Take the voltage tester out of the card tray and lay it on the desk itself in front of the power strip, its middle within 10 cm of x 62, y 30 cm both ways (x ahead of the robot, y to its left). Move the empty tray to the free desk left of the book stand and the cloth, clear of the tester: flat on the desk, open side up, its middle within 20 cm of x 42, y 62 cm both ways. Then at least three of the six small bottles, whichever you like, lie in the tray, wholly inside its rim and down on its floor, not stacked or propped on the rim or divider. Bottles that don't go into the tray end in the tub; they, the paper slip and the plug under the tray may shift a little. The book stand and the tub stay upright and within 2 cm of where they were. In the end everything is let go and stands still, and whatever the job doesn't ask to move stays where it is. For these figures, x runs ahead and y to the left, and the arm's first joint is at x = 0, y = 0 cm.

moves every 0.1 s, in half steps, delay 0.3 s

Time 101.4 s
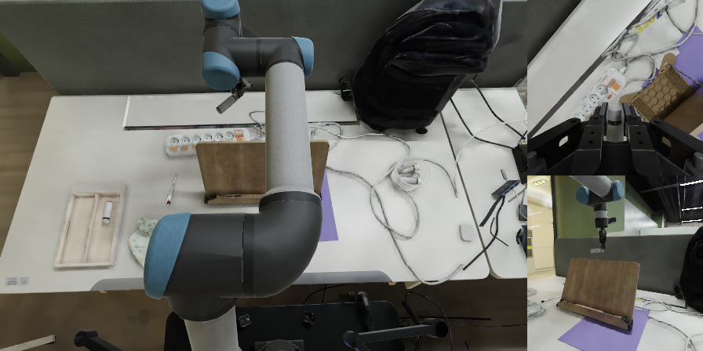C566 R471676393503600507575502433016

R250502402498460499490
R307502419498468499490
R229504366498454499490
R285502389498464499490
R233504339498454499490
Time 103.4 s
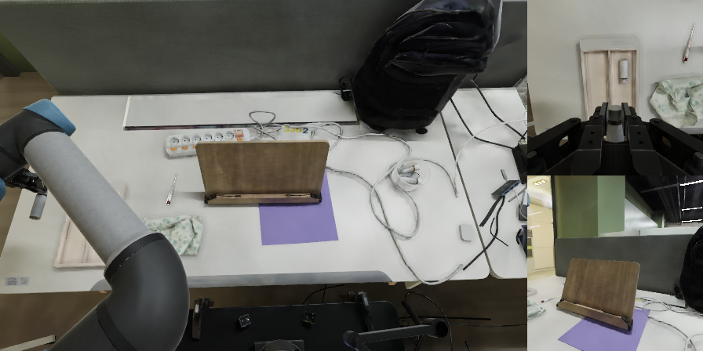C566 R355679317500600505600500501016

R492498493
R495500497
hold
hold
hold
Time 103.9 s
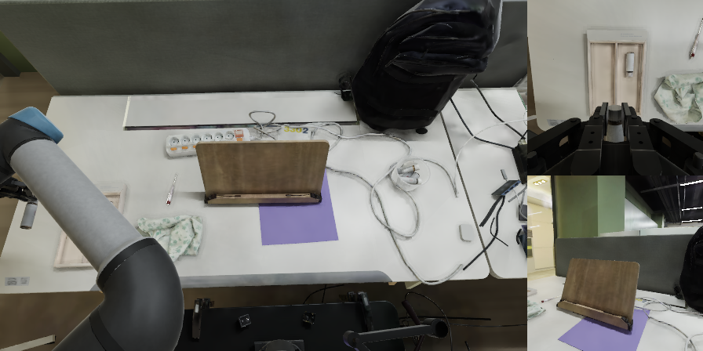C566 R352679314500600505600500504015

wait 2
R492528509
R474604527
R454708545
R457696540
R452774544
R468714533
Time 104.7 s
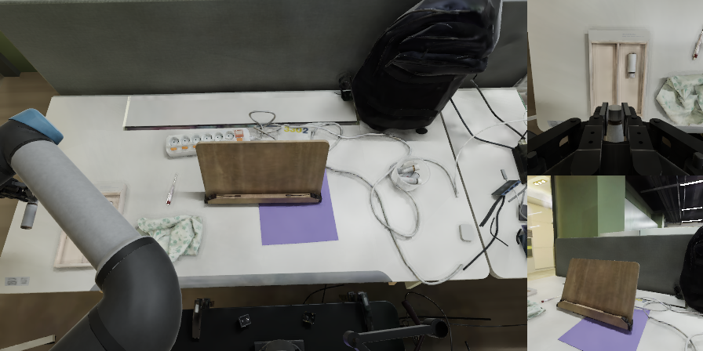C566 R351683315500600505600500504015

R471768527
R483706518
R489730512
R496700507
R501652503
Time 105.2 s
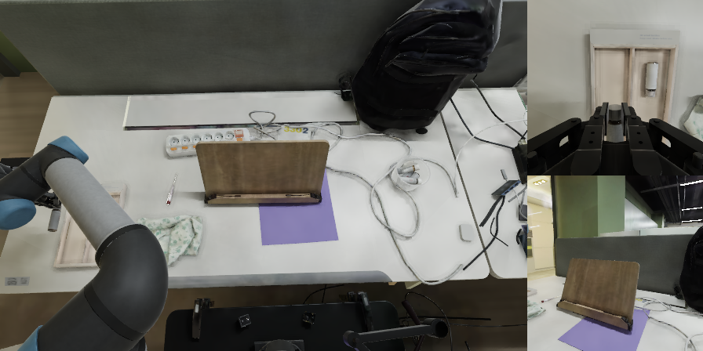C566 R344717321500600505600500504015

R503600499
R503558499
R504530497
R503516499
R504510497
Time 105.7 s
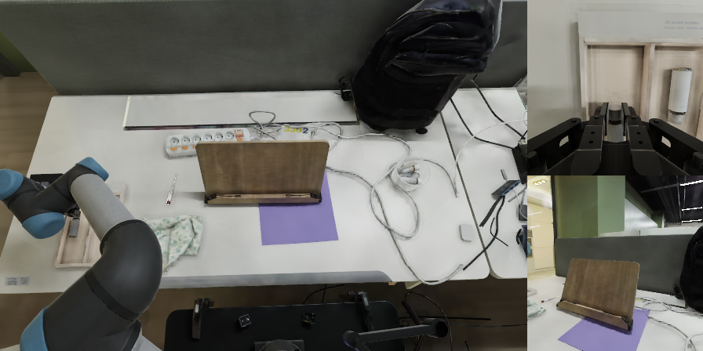C566 R342744322500600505600500504015

R503506499
R503504499
hold
hold
hold
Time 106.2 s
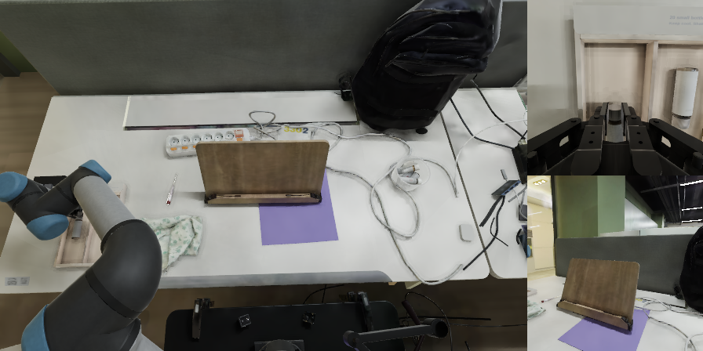C566 R343746322500600505600500504015

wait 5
R500498500500500500514
R500496500500500500512
R500496500500500500512
R499496502499500502512
R499496502499500502506
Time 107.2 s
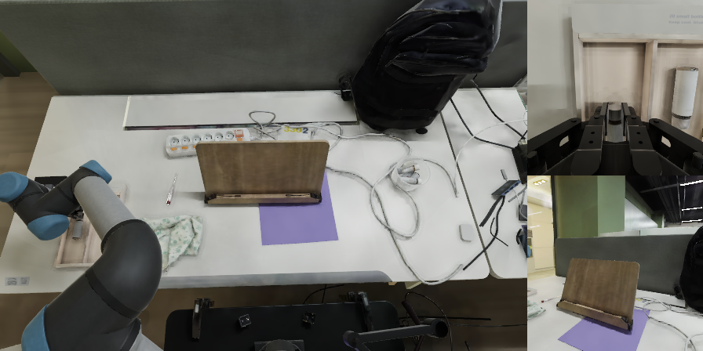C566 R343747322500600505600500504015

hold
hold
hold
hold
hold
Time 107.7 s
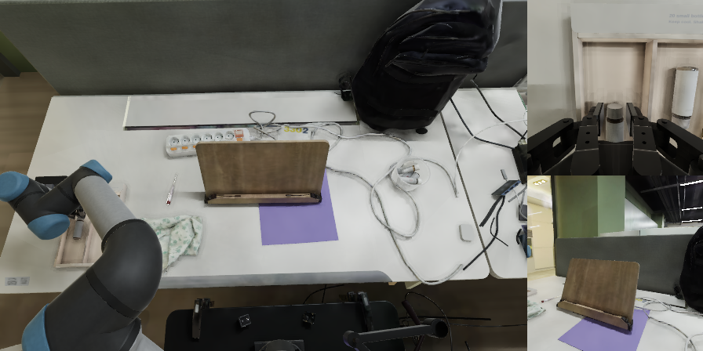C566 R343747322500600504600500504027

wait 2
R500480500
R500430500
R504356497498500499500
R511276488
R524208477494500499500
R524256477
R538234464
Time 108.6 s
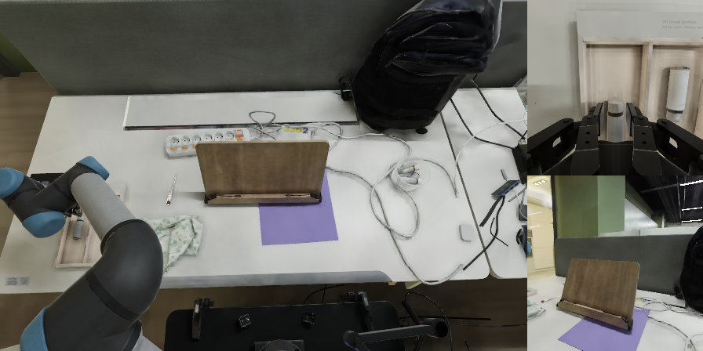C566 R343736322500600504600500504027

R549234454496500500500
R543292460
R548302456
R539346462497500501500
R529392473
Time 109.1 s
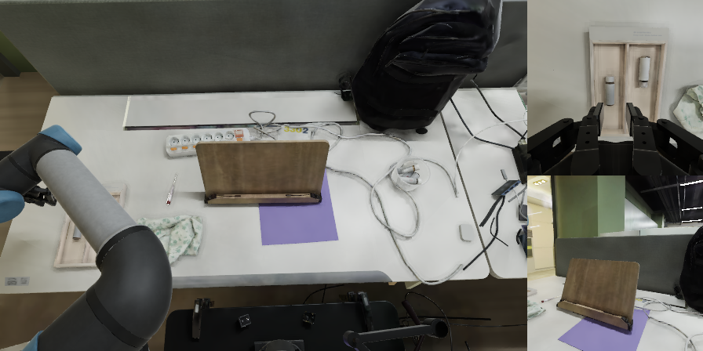C566 R347699318500600501600500504027

R520432481
R510464490
R505484496
R501492498
R501496498
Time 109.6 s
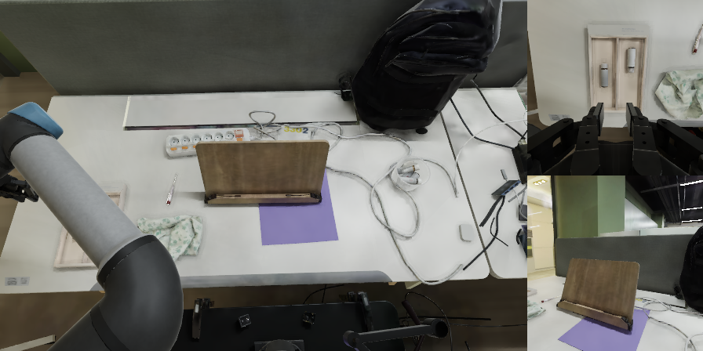C566 R352678313500600500600500504027

hold
hold
hold
hold
hold
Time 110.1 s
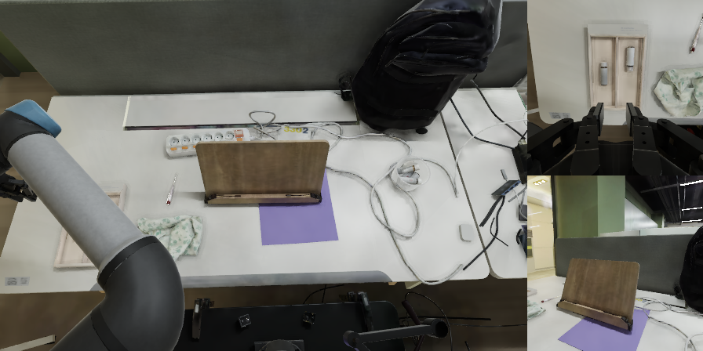C566 R353676313500600500600500504027

R506502510500502500500
R527502538500508500500
R558502581500516500500
R600502632500526500500
R651502681498536499500
R630502653498532499500
R673504682498538499500
R723504707498546499500
R690504668500538500500
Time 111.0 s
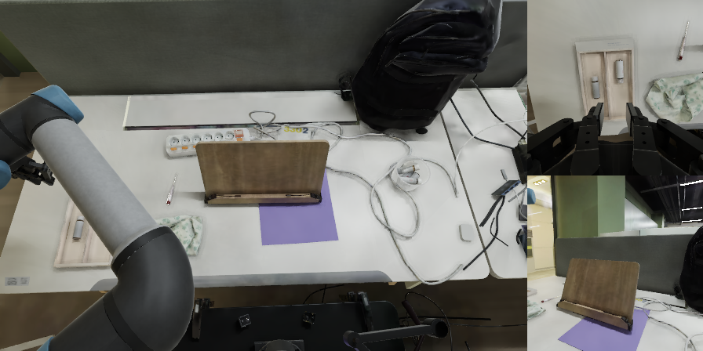C566 R366676330500600500600500492027

R746504695500548500500
R690504640500536500500
R756504666500548500500
R699504623500536500500
R777504648498548499500
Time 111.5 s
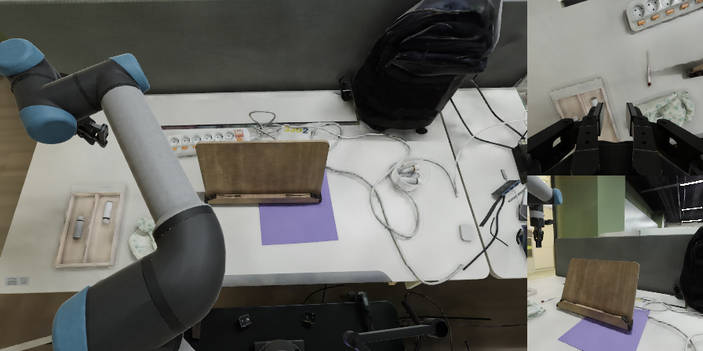C566 R395675358500600500596500471027

R719506609498538499500
R801506625498550499500
R736506591498540499500
R819506598500552500500
R750504569500540500500
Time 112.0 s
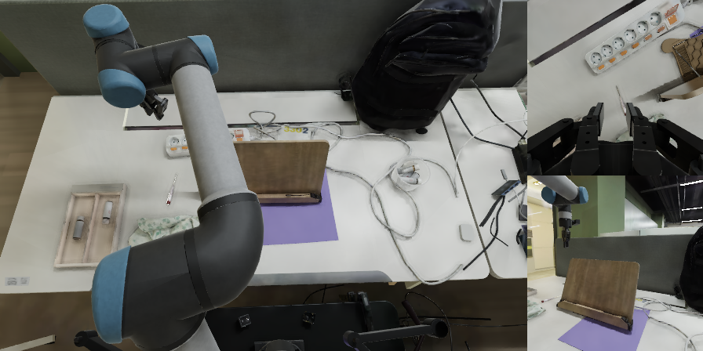C566 R431675378500600500587500451027

R833504569500552500500
R758504546500542500500
R838504535500554500500
R761504520498542499500
R834506501498552499500
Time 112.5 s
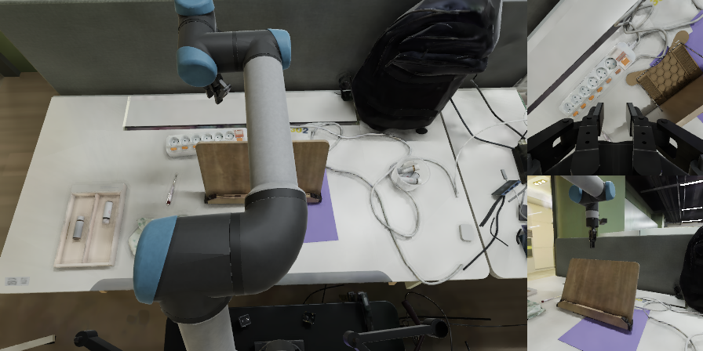C566 R474675391500600500573500431027

R758506493498540499500
R825506469498552499500
R749506469500540500500
R809506444500550500500
R736504451500538500500
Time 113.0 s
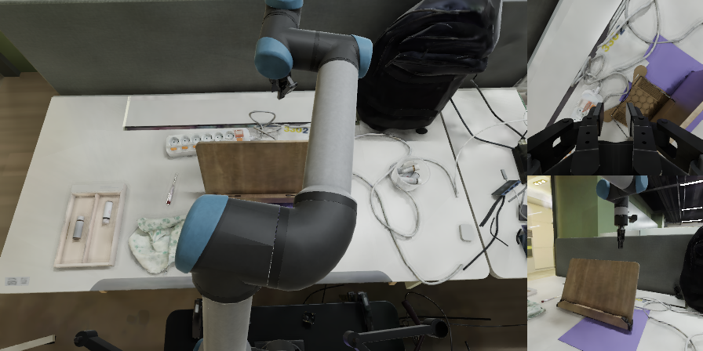C566 R518675394500600500554500416027

R786504419500546500500
R716504433500536500500
R758506404500544500500
R694506423500532500500
R726506395500540500500
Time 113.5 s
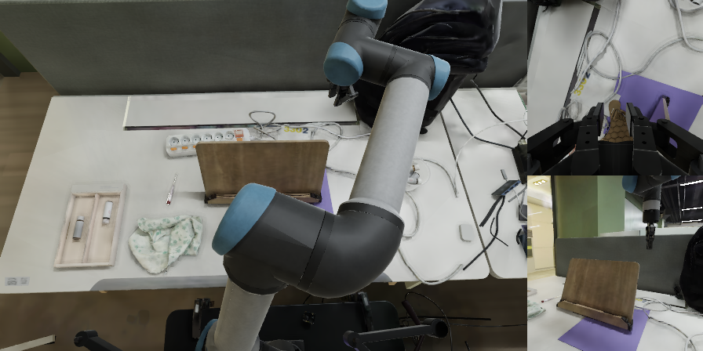C566 R559675386500600500533500406027

R740506373499544502500
R693506393499536502500
R695506380499536502500
R677506381499534502500
R658506386498530499500
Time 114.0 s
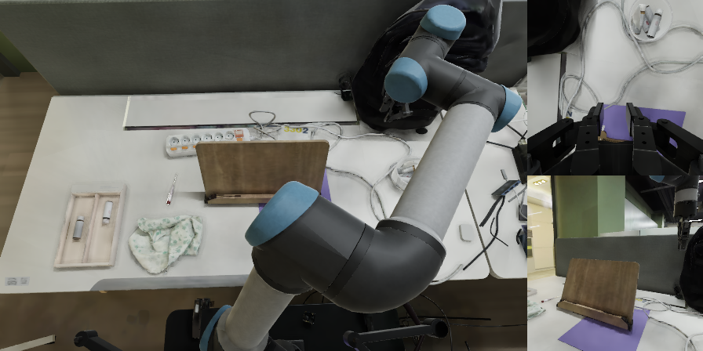C566 R590675373500600501515501401027

R623506406498524499500
R582504436498516499500
R548504460500510500500
R523504479
R510504490
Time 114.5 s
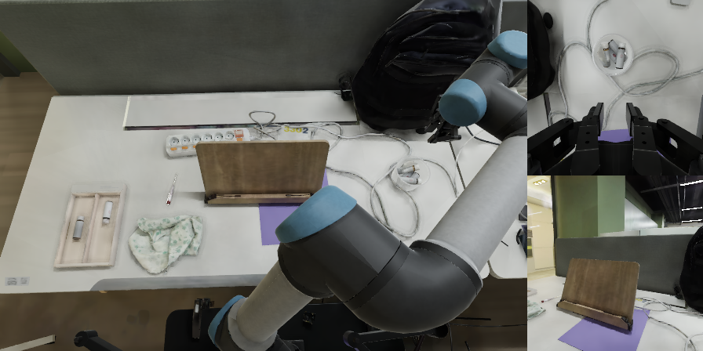C566 R617676356500600500497500400027

R503506495
R502506497
R499506497
R498504499
hold
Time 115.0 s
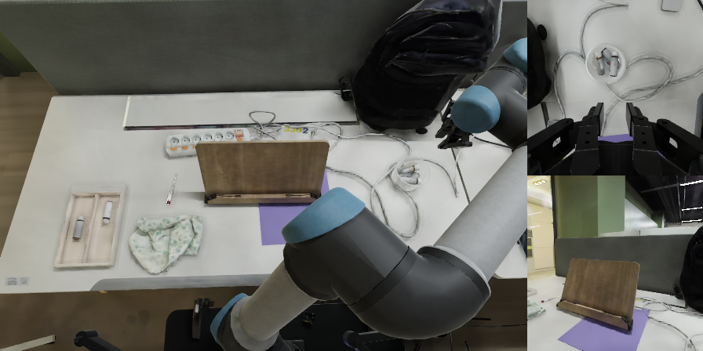C566 R620676353500600500495500400027

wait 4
R509528508495500502500
R528604520480504503500
R549704532464508503500
R545694530465508501500
R549760532456510501500
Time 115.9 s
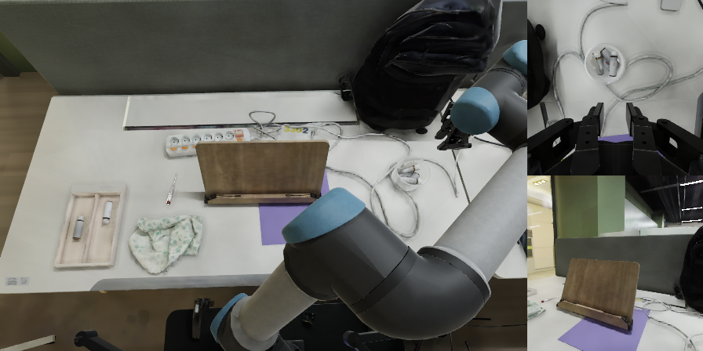C566 R620678353500600499495499400027

R535702524465508501500
R531732522462506499500
R523708515466506499500
R515660511473504499500
R508610507482502499500
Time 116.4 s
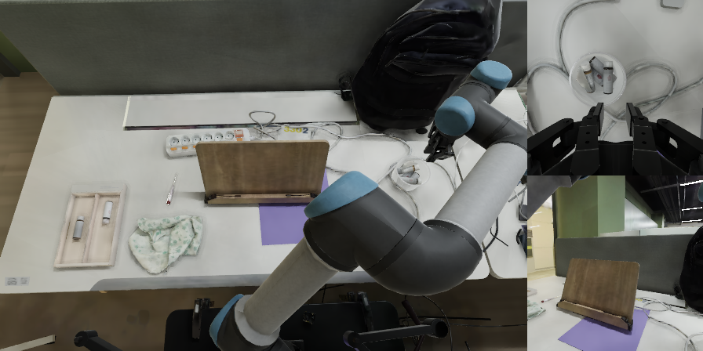C566 R627709357499598480490480403027

R503564504488500500500
R501536503
R499522502
R499514502
R499510502
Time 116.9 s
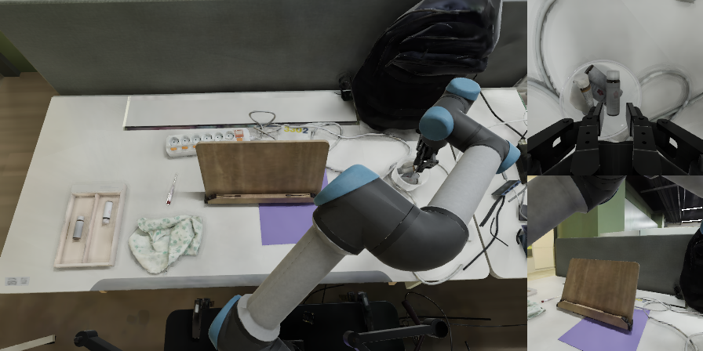C566 R629727358499595470488470405027

R499506502
hold
hold
hold
hold
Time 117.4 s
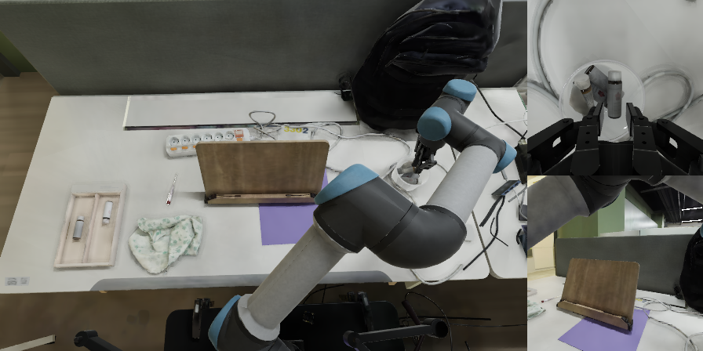C566 R629729359498595468489468406027

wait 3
R500526491
R500580475502502501500
R499606465
R500596468
R499572474
R499544481
R500526488
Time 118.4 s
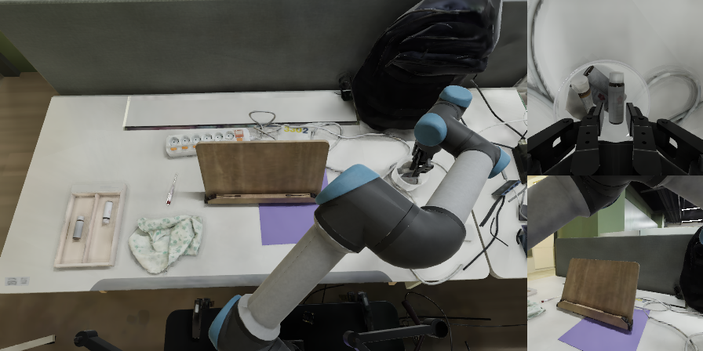C566 R629736357498595469489469406027

R500516491
R501512494
R501508494
R502506497
hold
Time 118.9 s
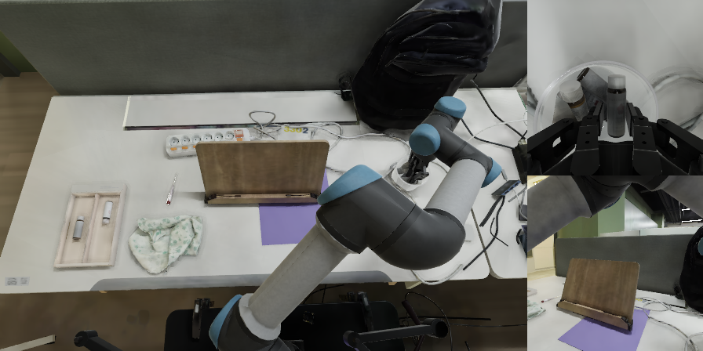C566 R629742355498595469488469406027

hold
hold
hold
hold
R499496502
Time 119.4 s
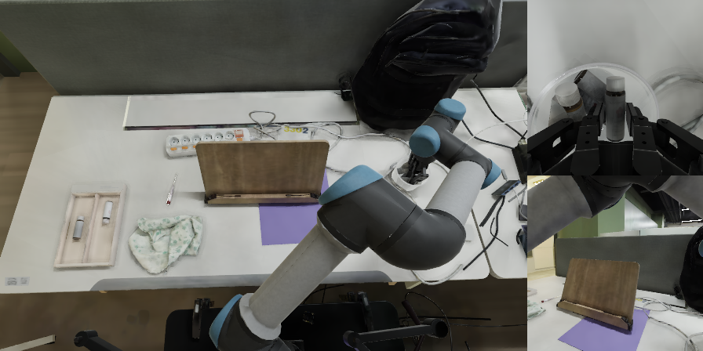C566 R629743354498595469488469406027

R499496502
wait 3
R501496503500500500473
R501496503500500500473
R501498503500500500473
R500498500
R500500500500500500479
R498502499500500500479
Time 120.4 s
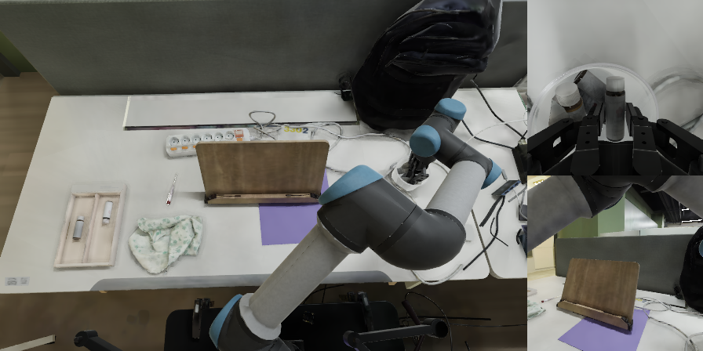C566 R629743354497595469488469406024

R498502499500500500479
hold
R500462504502500501490
R497364514507500499490
R488234518514500499490
R488248516514500499490
R489296512512500500490
R470242500514498499490
R474300497513498498490
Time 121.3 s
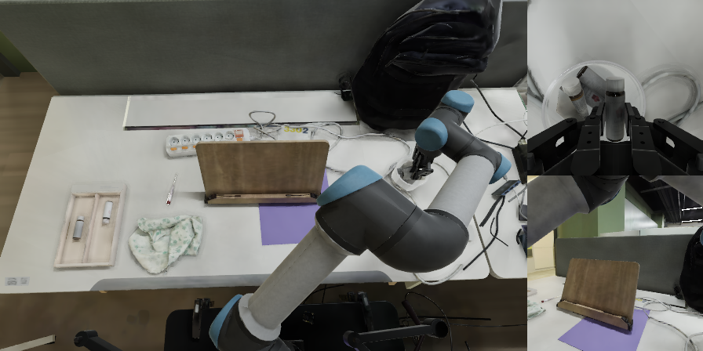C566 R628726356497596472488472405021

R458244485515498497490
R464300487511500497490
R461312483510500499490
R473368487507500499490
R482412492
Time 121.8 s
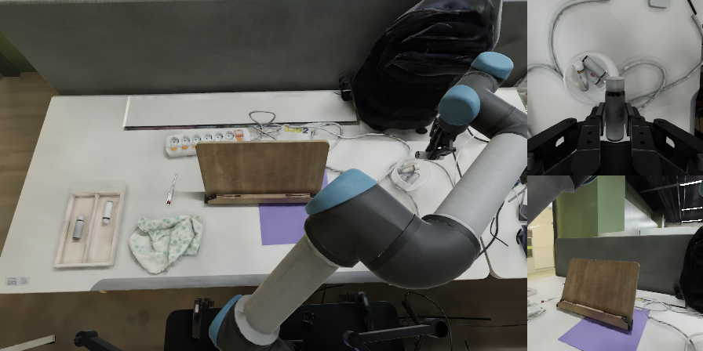C566 R625696356498597477488477403021

R490446494
R495468497
R497480498
R499486497
R501488498
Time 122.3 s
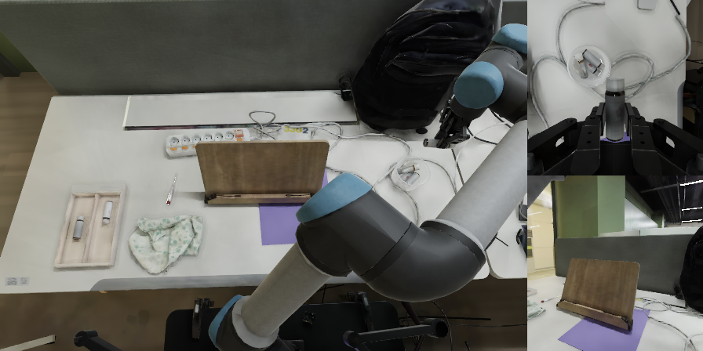C566 R621678354498598481488480403021

R501492498
hold
hold
hold
hold
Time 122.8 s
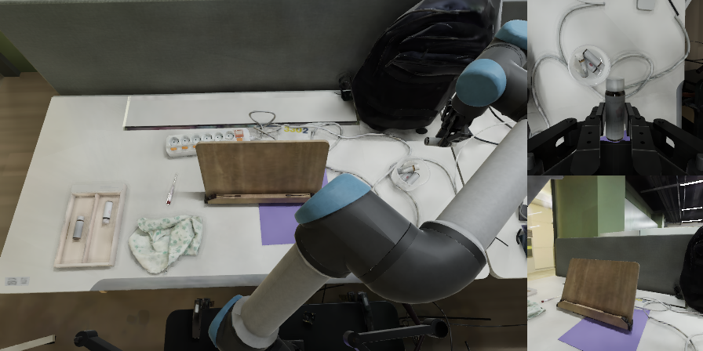C566 R621676354498598481488481402021

R502504501
R502504501
hold
R502504501
R502504501
R502504501
R492504507500498500490
R464504523500492500490
R419504551500484500490
R360504582503474499490
R295500608504462500490
R321498590504468500490
R271496601504460500490
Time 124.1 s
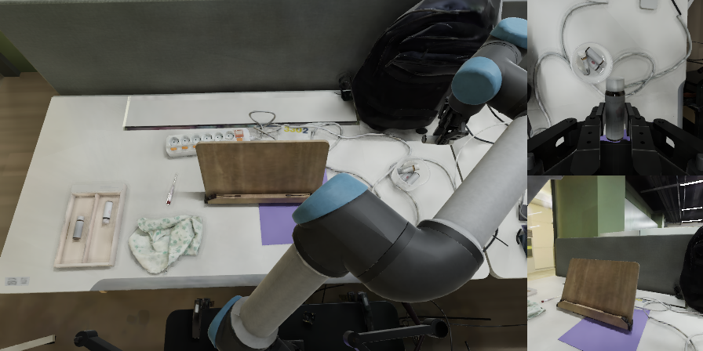C566 R616676358499598482492482402021

R218496606506450501490
R262496585503458502490
R201494585505448503490
R271494557503460502490
R205496553505450503490
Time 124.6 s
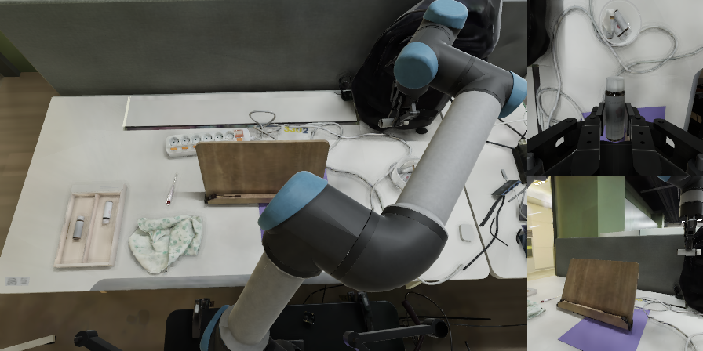C566 R587676372502599484510484402021

R270496534503462502490
R193496525505448503490
R258496514503460502490
R181496496505446503490
R251496491505458503490
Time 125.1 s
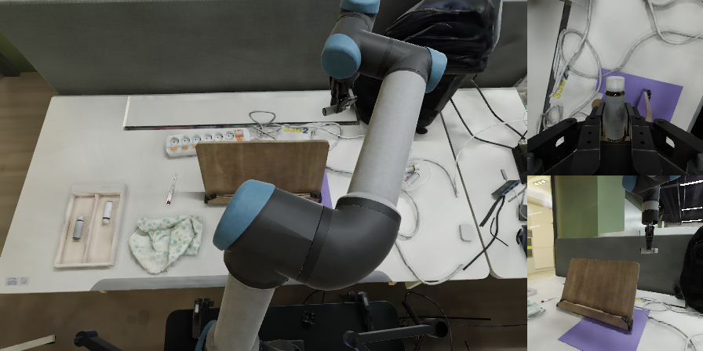C566 R545676383504599487534486407021

R177498463505444503490
R247498464505456503490
R179498430504444505490
R250498438503456504490
R188500399504444505490
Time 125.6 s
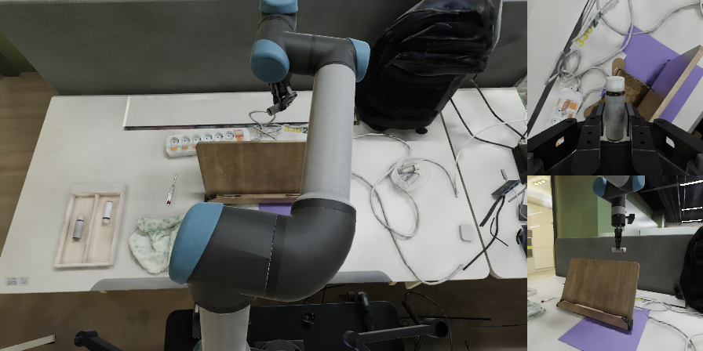C566 R502676383506599491556489418021

R260498414503456504490
R205500367504444505490
R275500390503456504490
R228500343503446506490
R294500373503458504490
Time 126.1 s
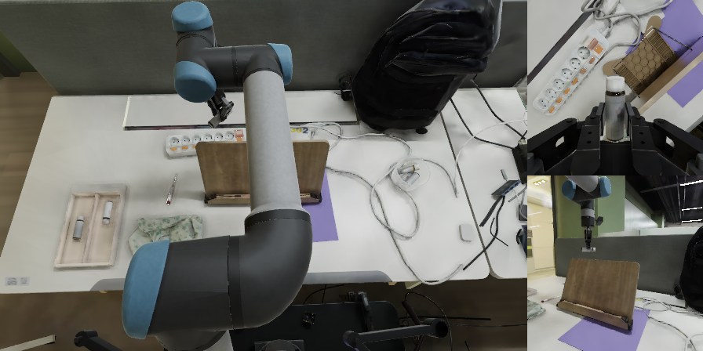C566 R465677373506600494574491433021

R257502325503448506490
R317500361503460504490
R286502314502450505490
R339500353503460504490
R317502311502452505490
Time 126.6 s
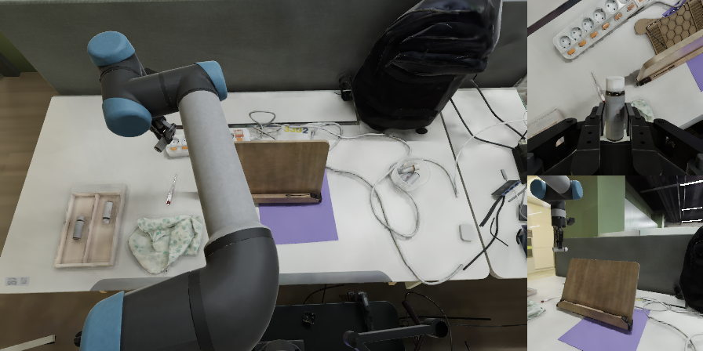C566 R425677352505600497589494455021

R365502351500464504490
R349502315502458505490
R349504291502454505490
R379502327500462504490
R385502316500460504490
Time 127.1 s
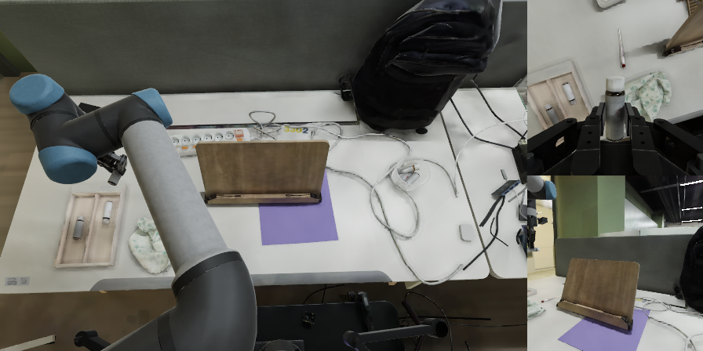C566 R402678330503600498596497473021

R401502325500462504490
R414502338501466503490
R435502367501472503490
R458500408501482503490
R476500441499488502490
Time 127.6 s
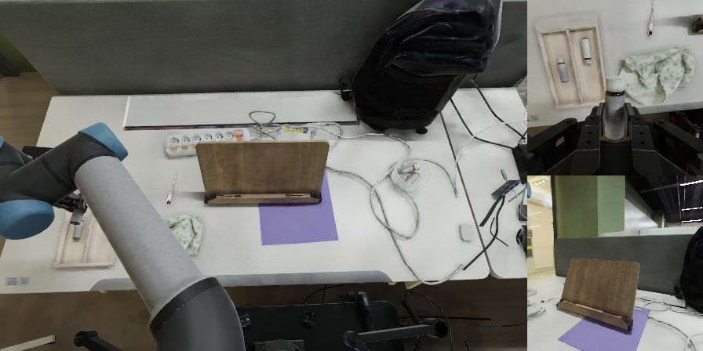C566 R383678304501600499600499493021

R489498466500494500490
R496498479
R499498486
R500498488
R500498491
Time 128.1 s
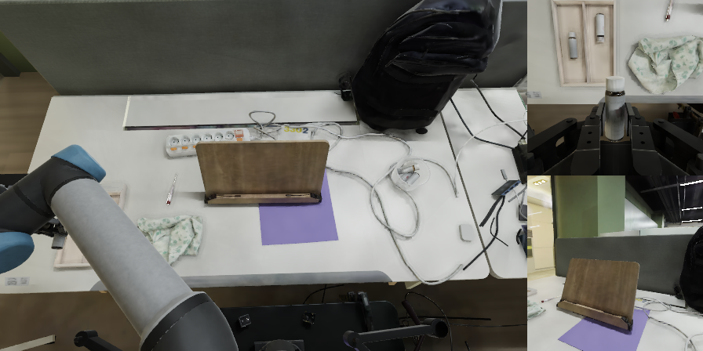C566 R377679291500600499600500503021

R501500494
hold
hold
hold
hold
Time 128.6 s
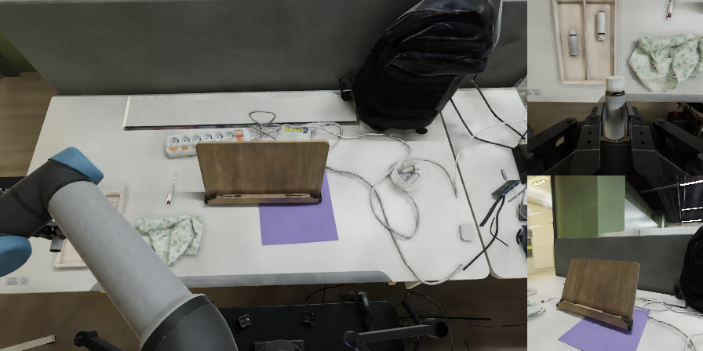C566 R376679290500600499600500503021

hold
R493518508
R478568522
R458640538
R442722550
R451698543
R450744541
R457774531
